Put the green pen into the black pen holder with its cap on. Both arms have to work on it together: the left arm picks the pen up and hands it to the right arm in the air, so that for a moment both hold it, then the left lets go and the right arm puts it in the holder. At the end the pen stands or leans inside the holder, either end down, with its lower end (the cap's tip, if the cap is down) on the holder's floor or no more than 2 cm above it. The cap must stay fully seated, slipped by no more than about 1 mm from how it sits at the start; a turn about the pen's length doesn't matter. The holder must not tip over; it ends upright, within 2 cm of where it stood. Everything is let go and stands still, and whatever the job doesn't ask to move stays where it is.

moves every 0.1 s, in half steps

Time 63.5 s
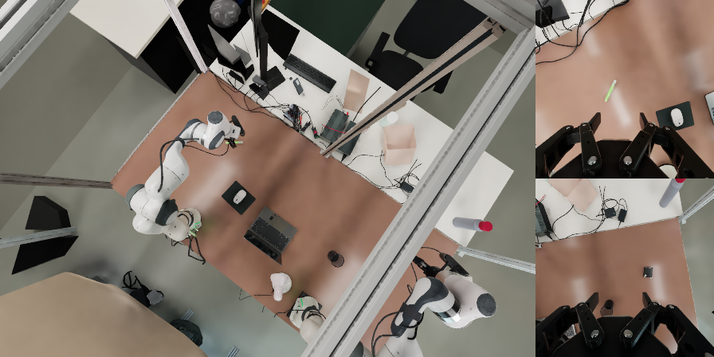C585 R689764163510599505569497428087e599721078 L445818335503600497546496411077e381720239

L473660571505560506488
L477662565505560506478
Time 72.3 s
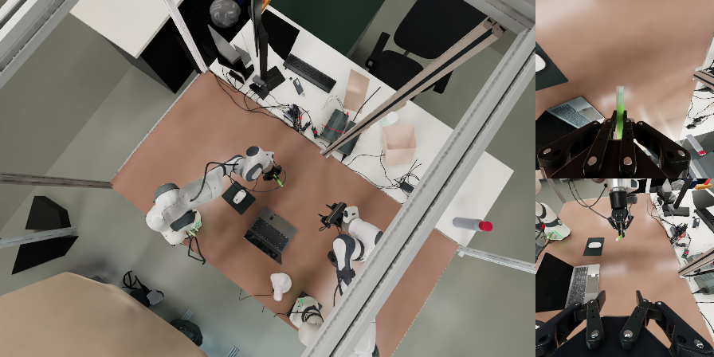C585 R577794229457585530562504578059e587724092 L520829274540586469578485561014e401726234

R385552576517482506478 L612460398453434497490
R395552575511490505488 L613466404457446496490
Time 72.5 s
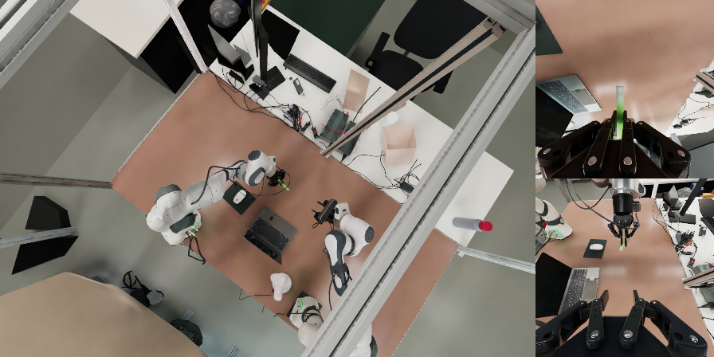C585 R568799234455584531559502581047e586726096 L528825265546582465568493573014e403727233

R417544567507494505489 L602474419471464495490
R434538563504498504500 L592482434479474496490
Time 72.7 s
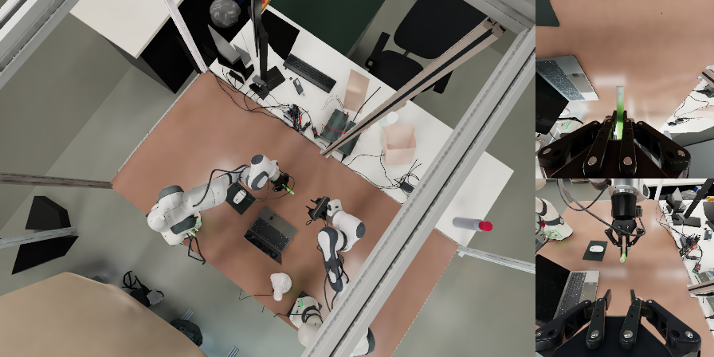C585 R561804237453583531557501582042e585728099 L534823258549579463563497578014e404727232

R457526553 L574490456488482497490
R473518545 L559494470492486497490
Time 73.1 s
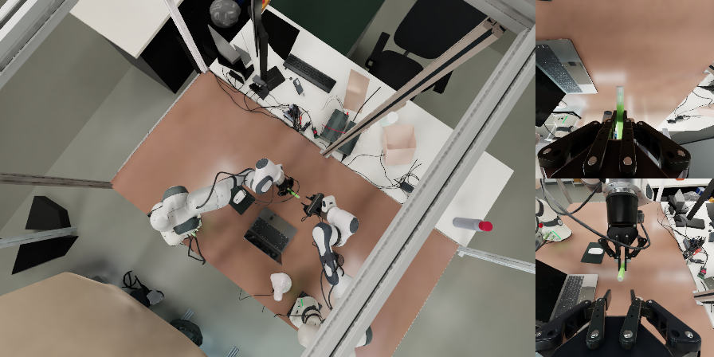C585 R557808241452582531556502583042e585731104 L541822253550578462561499579014e407729231

R500492520 L520500500496488498490
R502490516 L516500500496488498490
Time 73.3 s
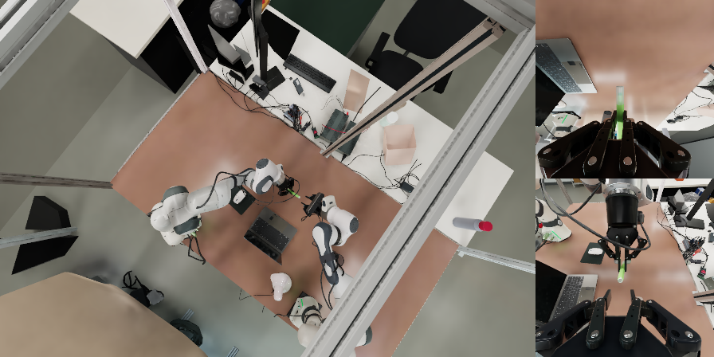C585 R556808242452582531556501583042e585731104 L541822253551578462561499579014e407729231

R502492516 L516500500496488498490
R502492516 L516500500496488498490
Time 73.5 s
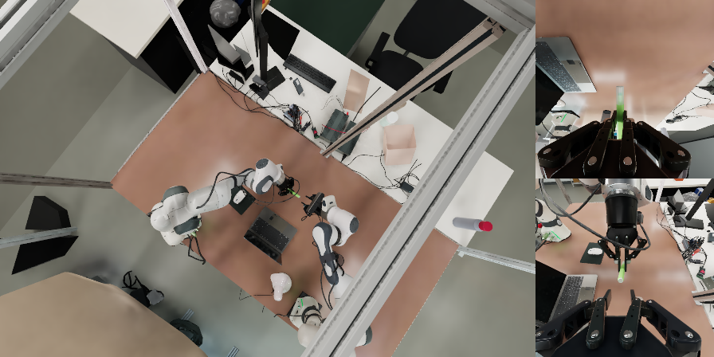C585 R557807242452582532557501582042e585731104 L542821253551577463559499580014e407729231

R499494514 L514502499498492500490
R497498510 L510502497
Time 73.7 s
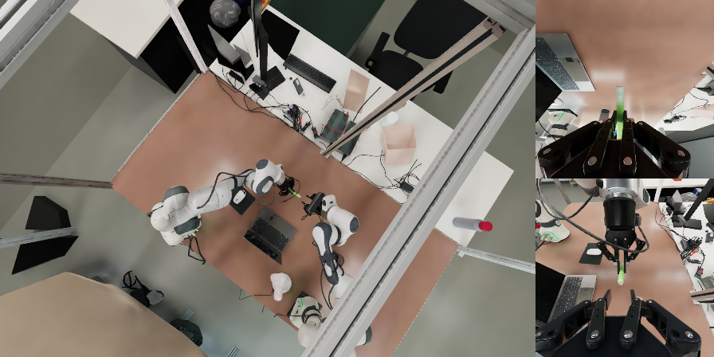C585 R557807243453582532557501582042e585732104 L543822253552577463558500582014e408729231

R497502506 L506502497
R498502502
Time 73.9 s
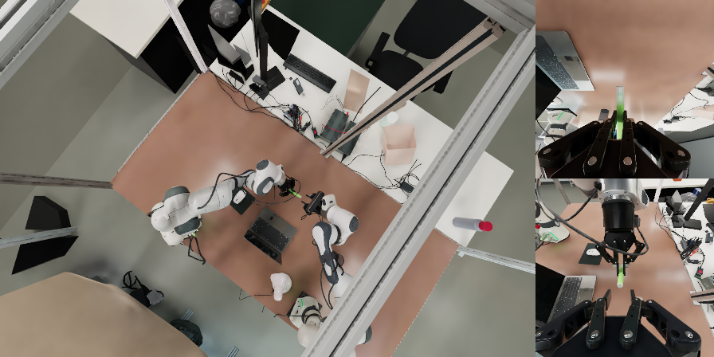C585 R557807244453582532557501582042e585732105 L543822253552577463557500582014e408730231

hold
hold
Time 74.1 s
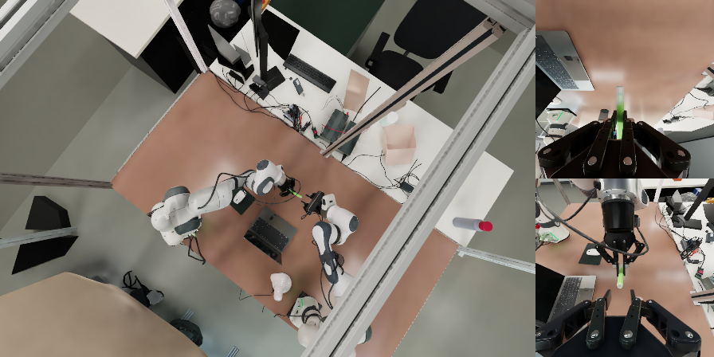C585 R557807244453582532557501582042e585732105 L543822253553577464557500582014e408730231

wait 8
R490506503
R481512506
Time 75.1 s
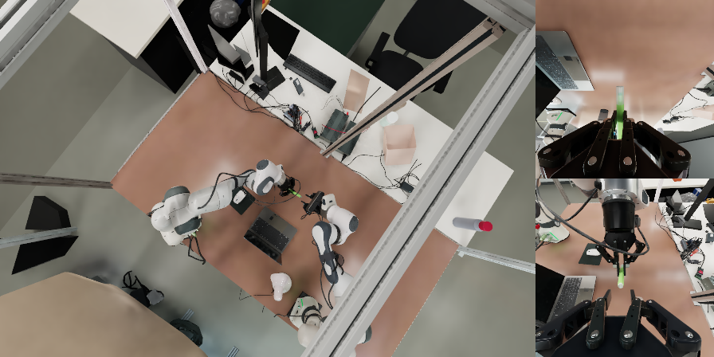C585 R556807244453582532557501582042e585732105 L543822253553577464557500582014e408730231

R469520513
R464530518
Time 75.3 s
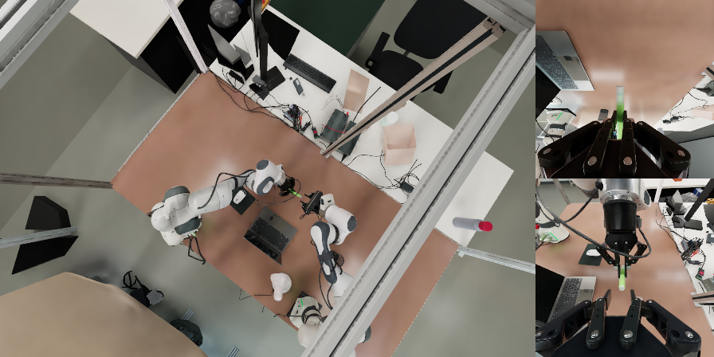C585 R554808244453582532557501582042e584733106 L543822253553577464557500582014e408730231

R466534522
R470534523
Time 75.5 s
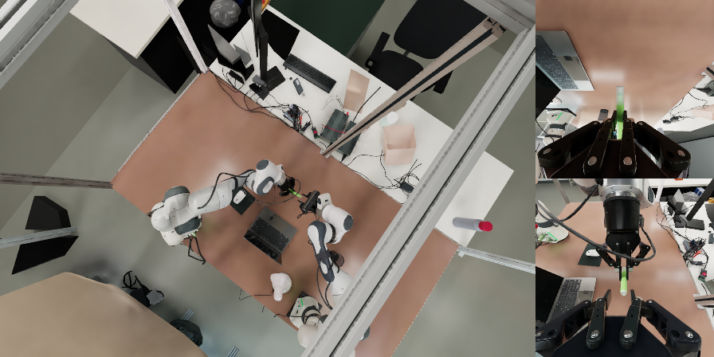C585 R551810245453582532557501582042e584734107 L543822253553577464557500582014e408730231

R480526522
R486520522
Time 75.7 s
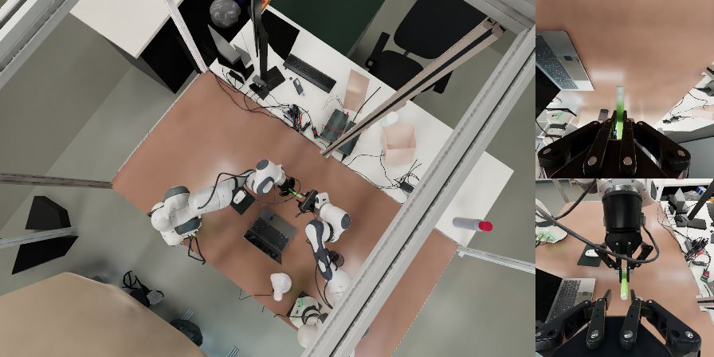C585 R549812246453582532557501582042e583735108 L543822253553577464557500582014e408730231

R492512517
R493508515
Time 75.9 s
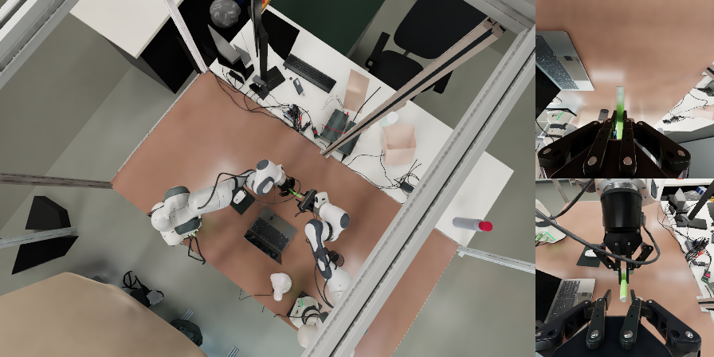C585 R549813247453582532557501582042e583735109 L543822253552577463557500582014e408730231

R497506512
R497504510
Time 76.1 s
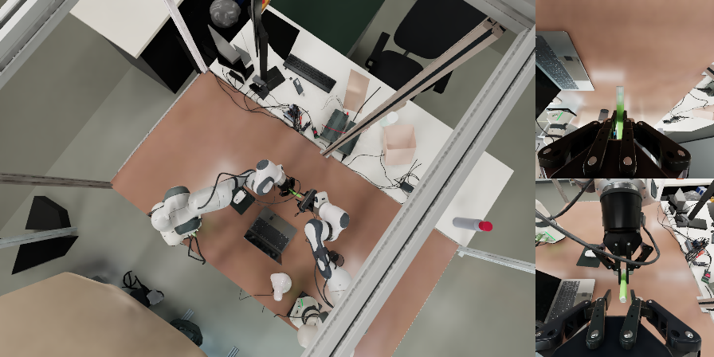C585 R549813247453582532557501582042e583735109 L543822253552577463557500582014e408730231

R499504510
R499506508
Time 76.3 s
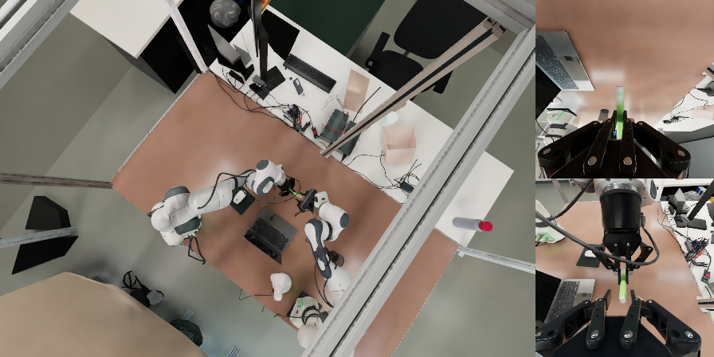C585 R549813247453582532557501582042e583736109 L543822253552577463557500582014e408730231

R499506508
R499504506
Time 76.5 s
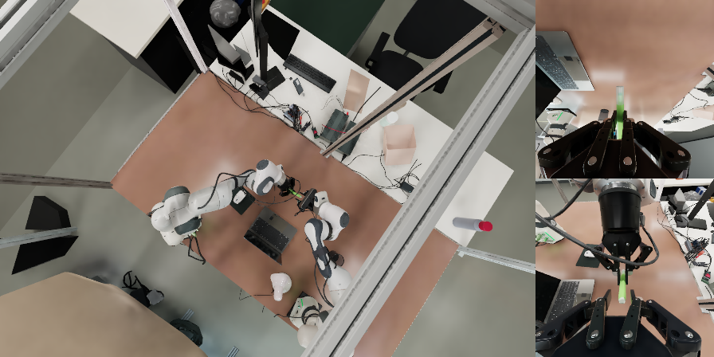C585 R549813248453582532557501582042e583736110 L543822253552577463557500582014e408730231

R498502504
hold
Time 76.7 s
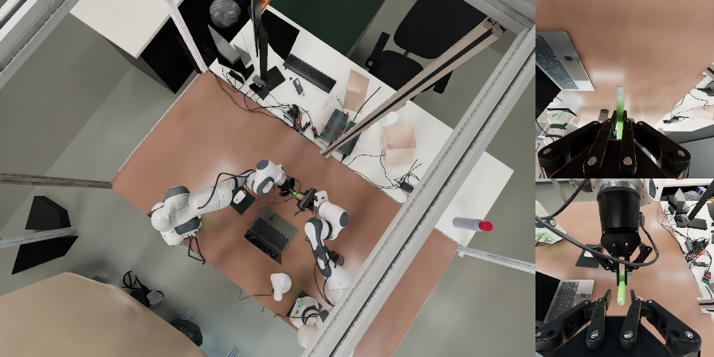C585 R548814248453582532557501582042e583737110 L543822253552577463557500582014e408730231

hold
hold
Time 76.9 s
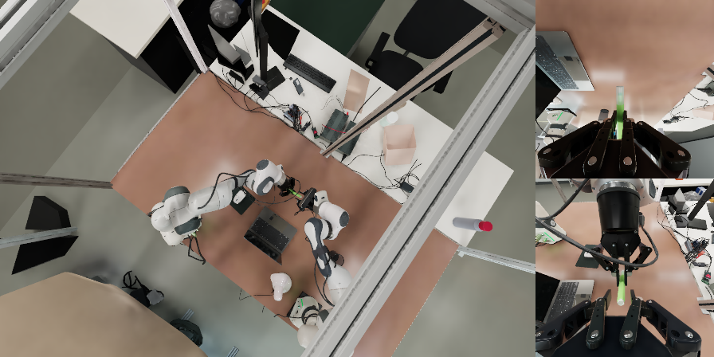C585 R548813248453582532557501582042e583737110 L543822253552577463557500582014e408730231

hold
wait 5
R502500496502500500460
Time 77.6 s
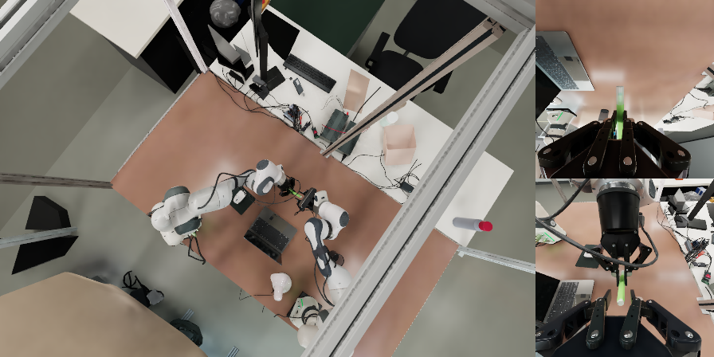C585 R548813248453582532557501582041e583737110 L543822253552577463557500582014e408730231

R502500496502500500460
R502500496500500500460
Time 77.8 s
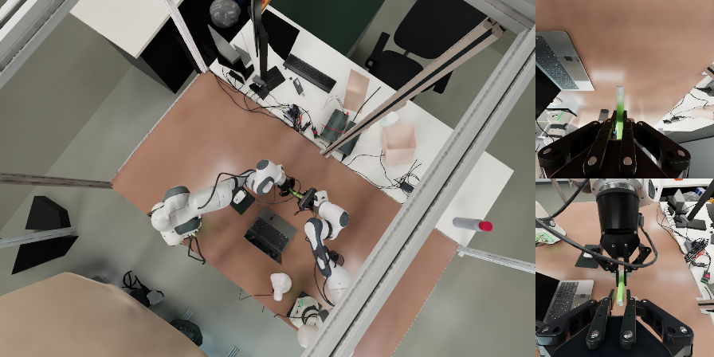C585 R548813249453582533558501582020e583737110 L543822253552577463557500582014e408730231

R502500496500500500474
R502500496500500500486
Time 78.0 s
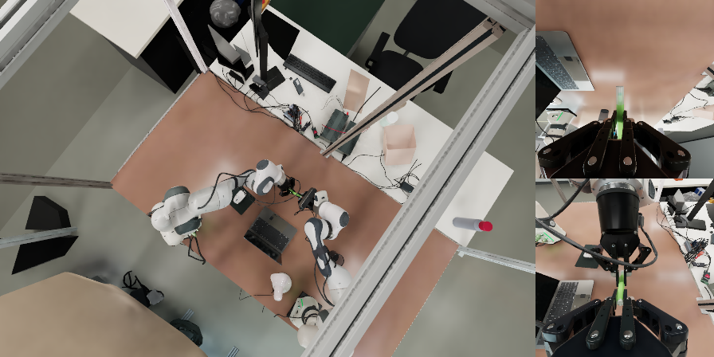C585 R548813249453582533558500582014e583737110 L543822253552577463557500582014e408730231

R502500496500500500486
R502500496500500500486
R502500496
R502500496
R502500496
R502500496
R502500496
R502500496
R500500496
R500500496
R500500496 L498500500500500500521
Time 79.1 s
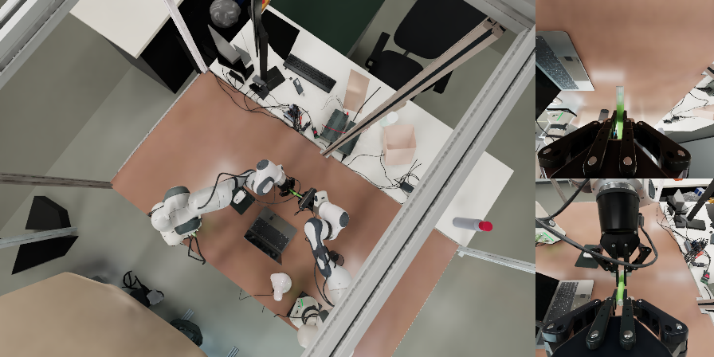C585 R548813248453582533558500582014e583737110 L543822253552577463557500582014e408730231

R500500496 L498500502500500500521
L498500502500500500521
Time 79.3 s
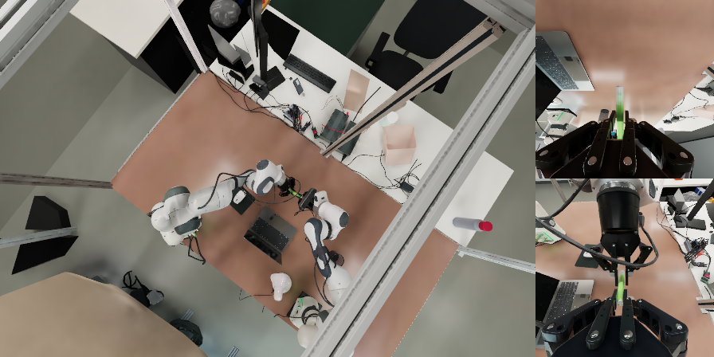C585 R548814248453582533558500582014e583736110 L543822253552577463557500582027e408730231

L498500502500500500515
R500496502
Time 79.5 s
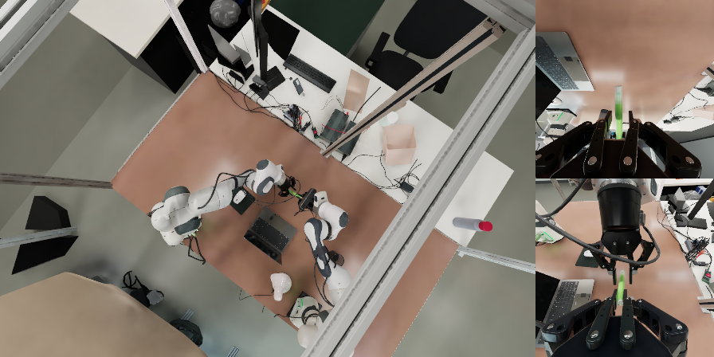C585 R548814248453582532558501582014e583736110 L543822253552577463557500582035e408730231

R500494502
R500494502
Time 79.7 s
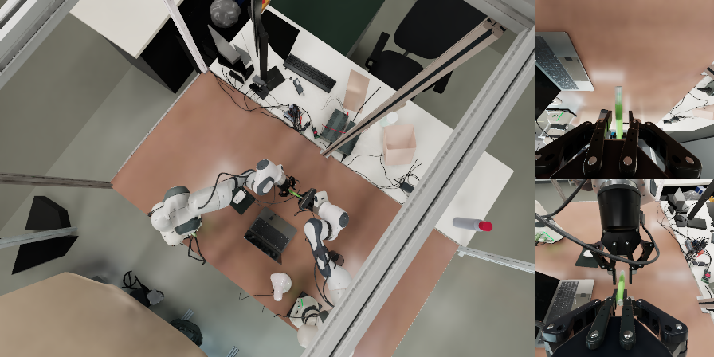C585 R549814248453582532558501582014e583736110 L543822253552577463557500582035e408730231

R500496502
hold
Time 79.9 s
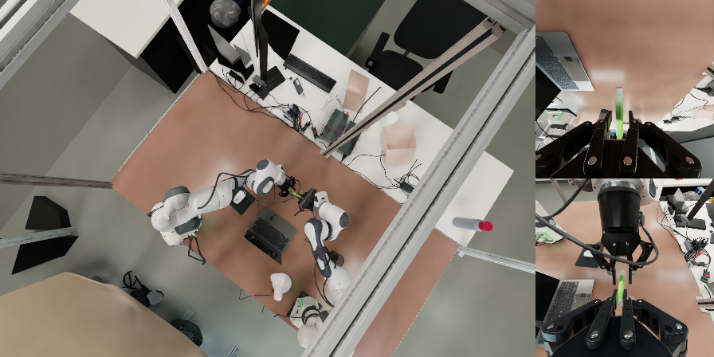C585 R549813248453582533558500582014e583736110 L543822253552577463557500582035e408730231

hold
hold
hold
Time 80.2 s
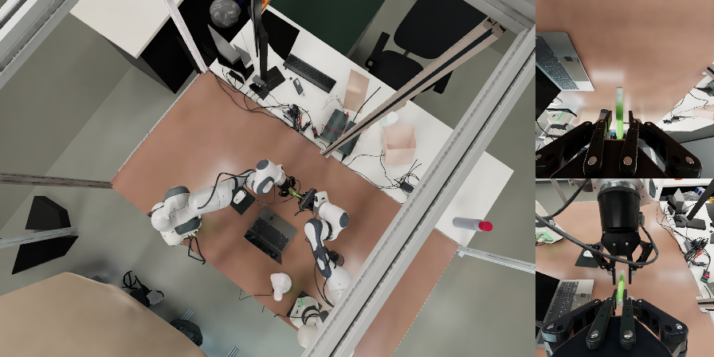C585 R549813248453582533558500582014e583736110 L543822253552577463557500582035e408730231

R511498491 L492488505500500500512
R526496479 L487480509500500500512
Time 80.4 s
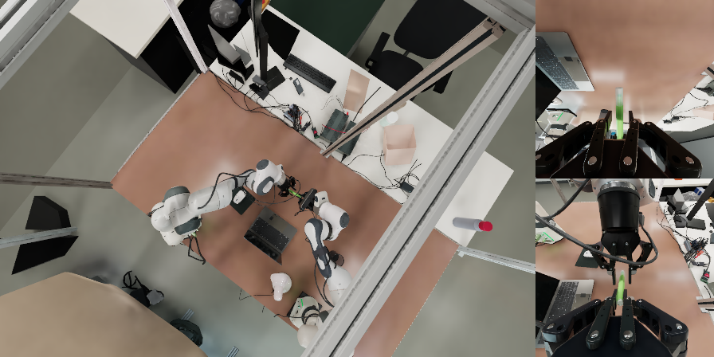C585 R549813248453582533558500582014e584736109 L543822253552577463557500582040e408730231

R553492452 L472458519500498500522
R573490426 L459442526500498500512
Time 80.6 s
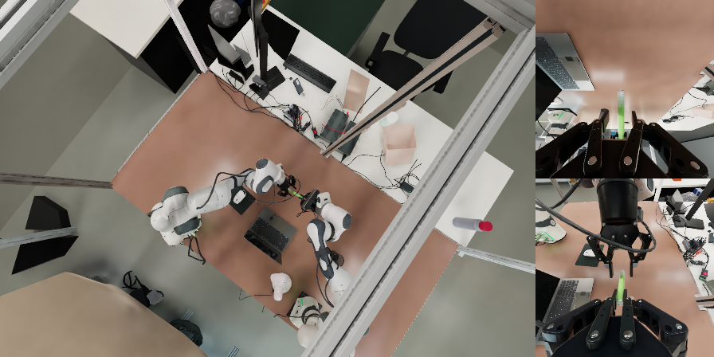C585 R553813246453582533558500581014e585734107 L542819255553577463557500582052e407729231

R589492392498498498490 L443424534500498500520
R595494365495498494490 L430414538500500502510
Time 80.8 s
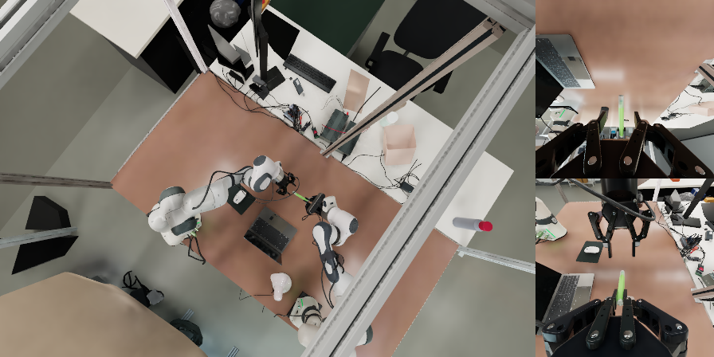C585 R561813240453582534558500581014e586730102 L540813257553576463557500582062e404727230

R590498344489498487490 L423418536500500502519
R585502332484498480490 L423424534500498504511
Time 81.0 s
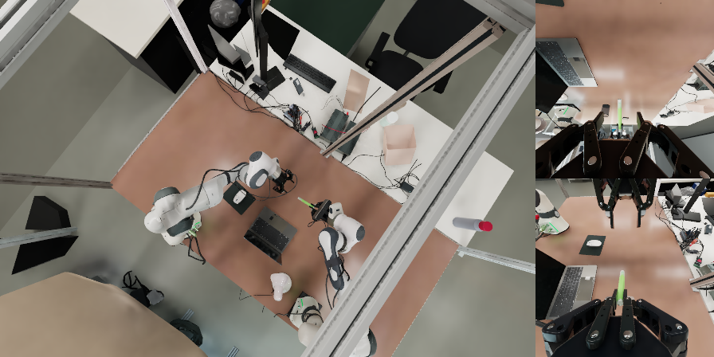C585 R569813230455584532558500581014e586726095 L536806261554575462558500582071e400724230

R579502329481498474490 L432442527502498504519
R581506331479496470490 L442456522503498506511
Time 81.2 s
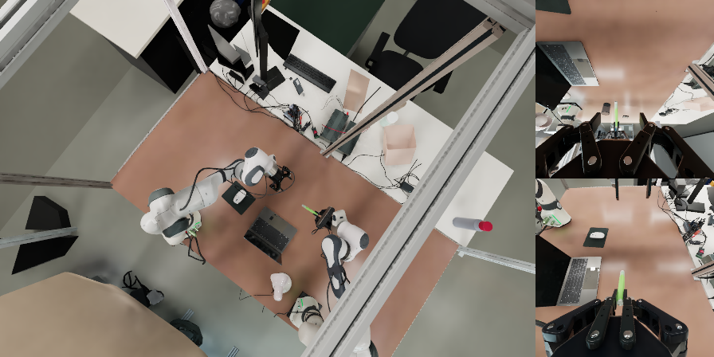C585 R575813219459587528558501581014e585721088 L531800263554575462558499582081e396722229

R589508332476496466490 L455472513503498506509
R593508333476498464490 L465484508501498506500
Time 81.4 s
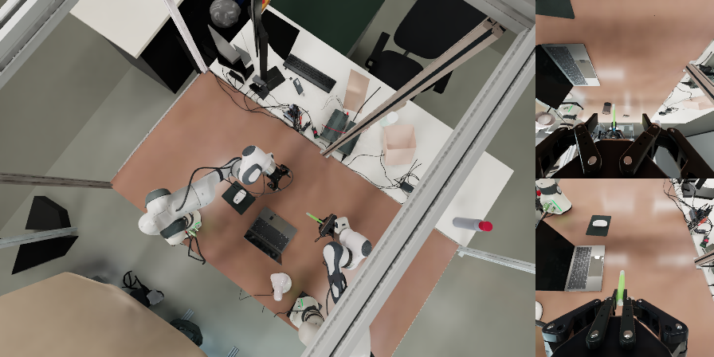C585 R581814207466591523557501582014e582718080 L529797265554575462558499581086e394721228

R596508337476498464490 L474496505501496506500
R596508337476500464490 L478504502501496506500
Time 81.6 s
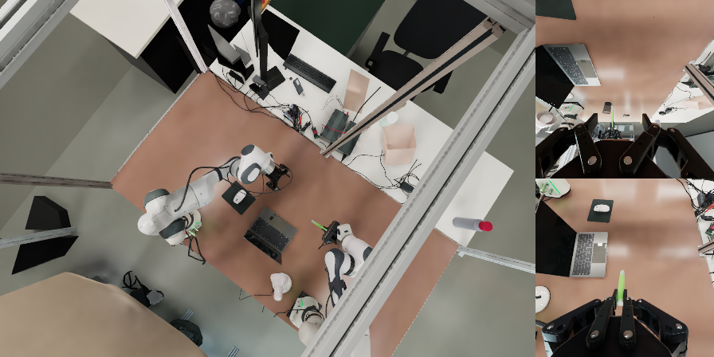C585 R589815196473595518557501582014e580715074 L528796265554575462558499581086e394721228

R596506339476500464490 L482508500501496506500
R596504341476502464490 L484510500501496506500
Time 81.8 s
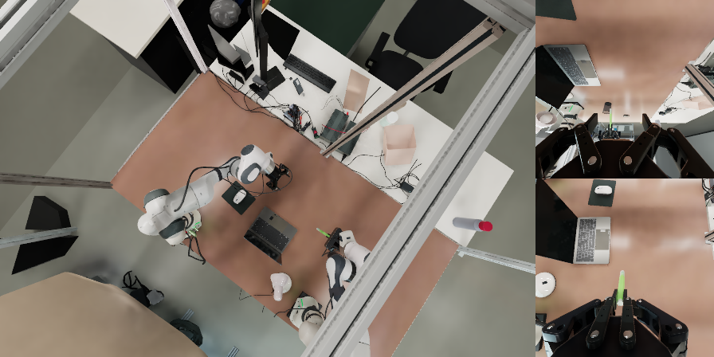C585 R596816185480597512556501583014e577714067 L528796265554575462558499581086e394721228

R596500341478502464490 L484508500503496506500
R596498343478502464490 L484506500503496506500
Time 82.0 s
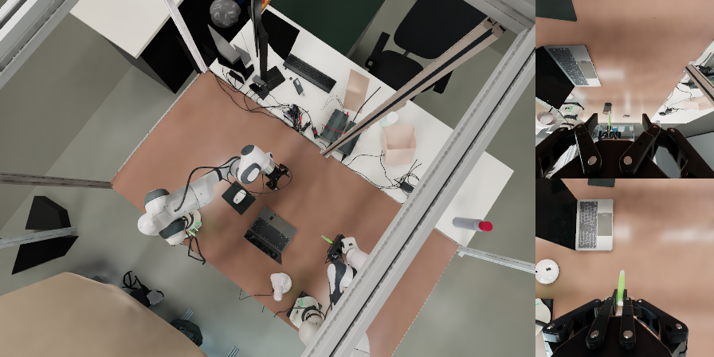C585 R603817173487599507556502583014e574713062 L528797265553576462558499581086e393720228

R596498343483504470490 L486504499500496504500
R596496345485504475490 L492502499
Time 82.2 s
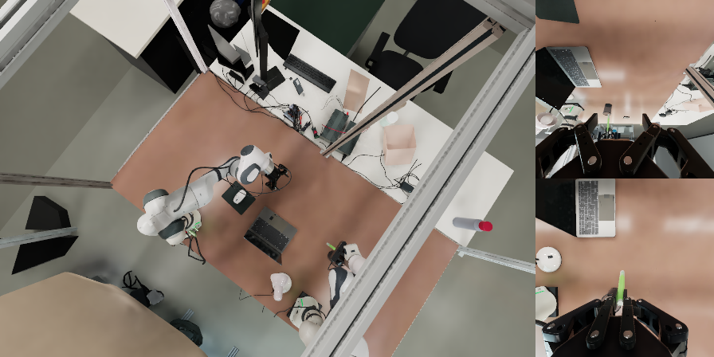C585 R609818162493600502557502582014e571713056 L526797265553576463558500582086e393720228

R591502354492502483490 L496500500
R588506364495498486490
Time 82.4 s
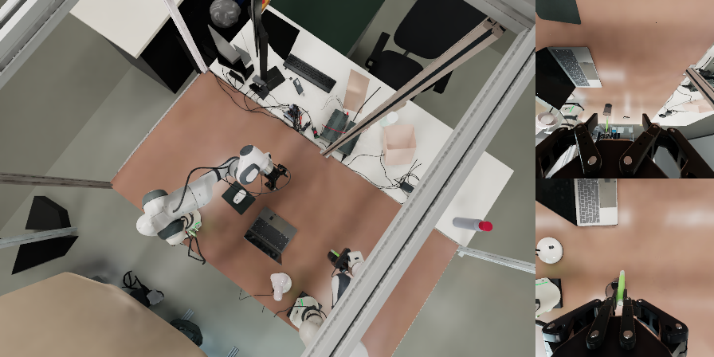C585 R616819152496600501559502581014e569713050 L526797265552577463557501582086e392720227

R573516388497496490490
R559526413499496490490 L506502501
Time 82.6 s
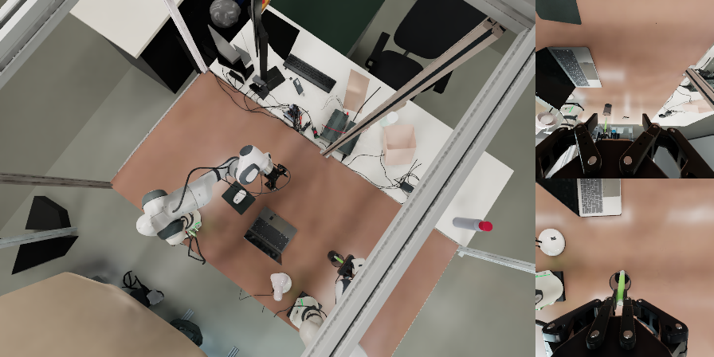C585 R620821143496600500559503581014e567713046 L526797265553577463557500582086e392720227

R541528449499496490490 L506502499
R529528473499496490490 L504502500
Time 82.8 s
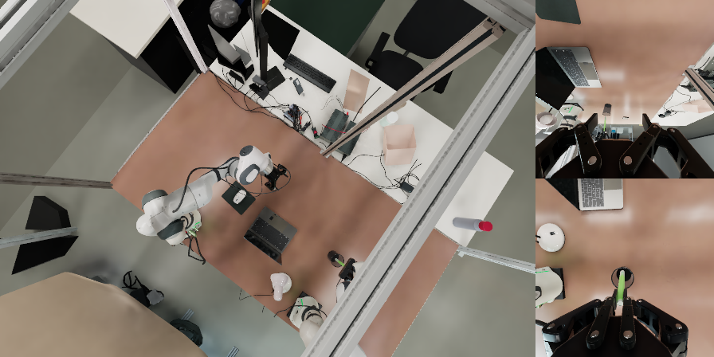C585 R622824139496600500559503581014e566713044 L526797265553577463557500582086e392720227

R521514490499496490490
R520502498499496490490
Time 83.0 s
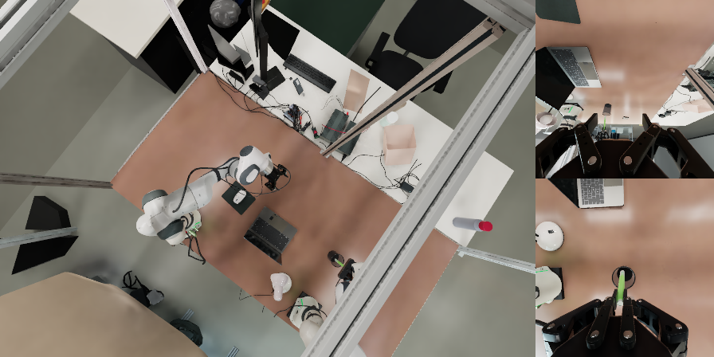C585 R622826138496600500559503581014e566713044 L526797265553577463557500582086e392720227

R522492502499496492490
R523488504499494492490
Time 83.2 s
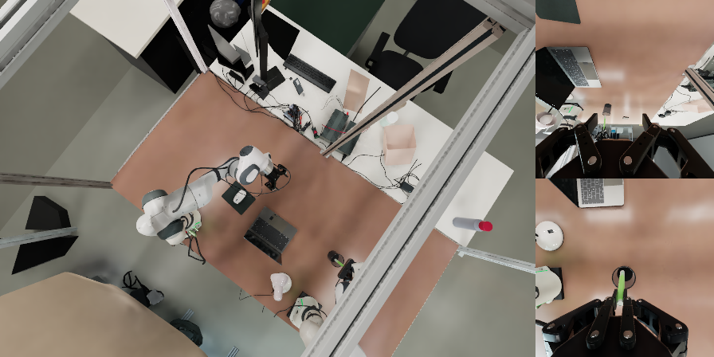C585 R622827137496600500559502581014e566713044 L526797265553577463557500582086e392720227

R523488504499494492490
R523488504499496492490
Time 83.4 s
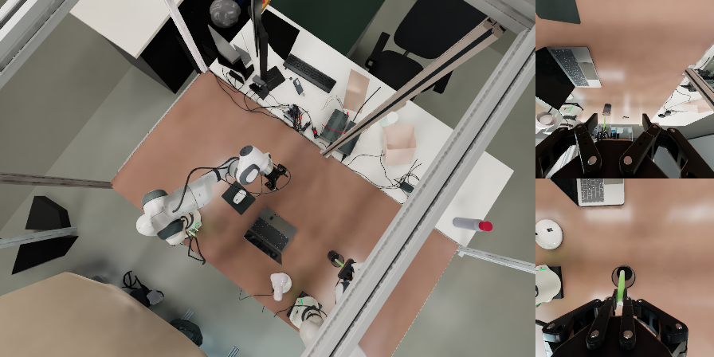C585 R623827137497600500558502581014e566713044 L526797265553577463557500582086e392720227

R519488504499496492490
R513490505
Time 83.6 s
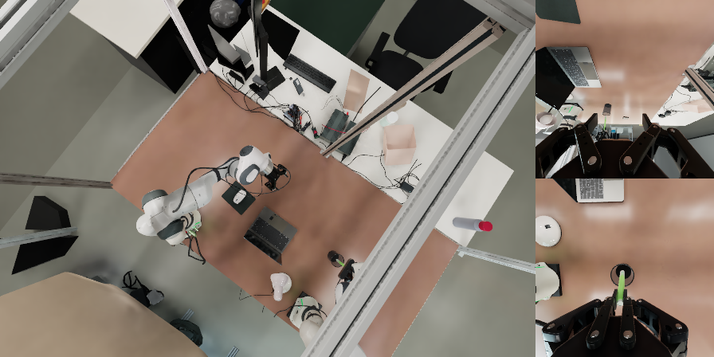C585 R624826137499600499557501582014e566713044 L526797265553577463557500582086e392720227

R507490505
R503492506
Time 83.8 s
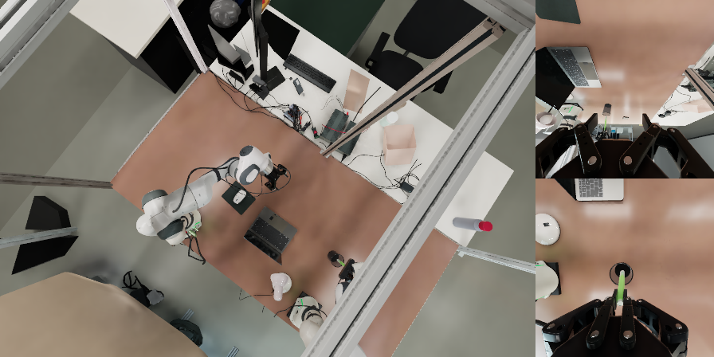C585 R625826138500600500557500582014e566713044 L526797265553577463557500582086e392720227

R500496504
hold
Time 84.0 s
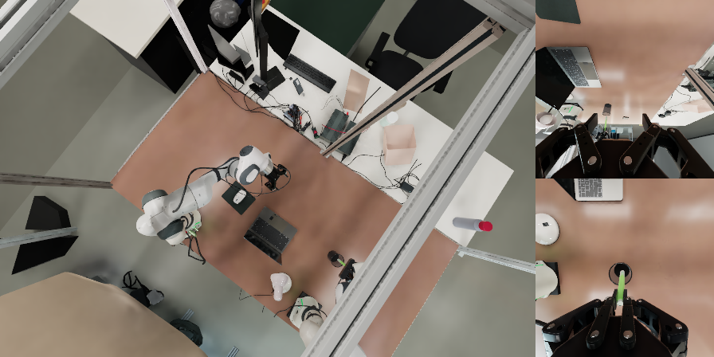C585 R625825138501600500557500582014e566713044 L526797265553577463557500582086e392720227

hold
R496502498
R496502498
R496502498
R496502498
R496502498
R496502498
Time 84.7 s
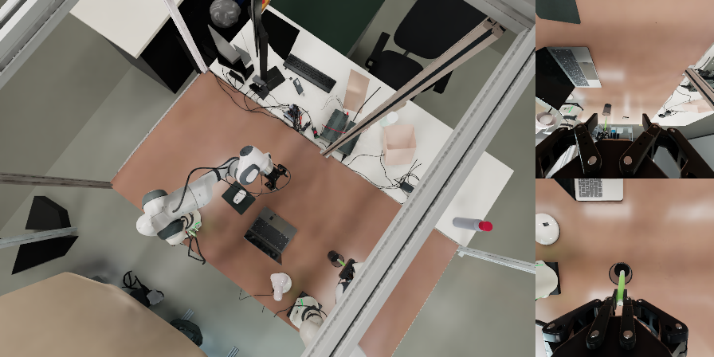C585 R625825138500600500557500582014e566713044 L526797265553577463557500582086e392720227

hold
hold
